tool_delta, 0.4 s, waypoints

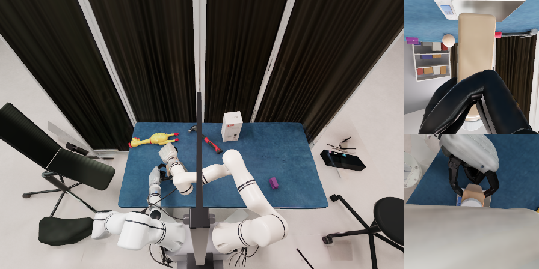R -153 1012 546, -11 99 -6, -61 -2 79, 80, tips -35 81 129, -46 147 136, -39 76 79, -52 77 65, -65 78 52. L -170 1123 537, 82 19 54, -55 -2 83, 40, tips 20 92 120, 42 125 141, 35 76 81, 48 79 68, 64 75 59. Camera 1246, 1 82 57, 100 -1 0

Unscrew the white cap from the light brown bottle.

R499501519500500499486t501505497i499494500 L499501500500500500460t500500500
